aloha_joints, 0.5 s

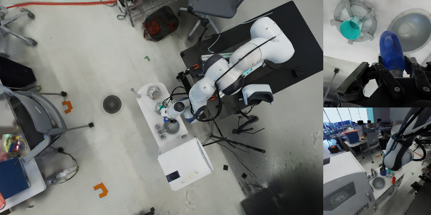R joints 11 71 3 -96 12 184 -21, 634 151 149, 27 11 -96, -34 94 1, 44. Camera 683 155 1511, -3 -8 -100, -92 40 0
[0.188, 1.236, 0.061, -1.675, 0.202, 3.208, -0.365, 0.51]

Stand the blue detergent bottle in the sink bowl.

[0.484, 1.252, -0.067, -1.718, 0.440, 3.262, -0.085, 0.06]
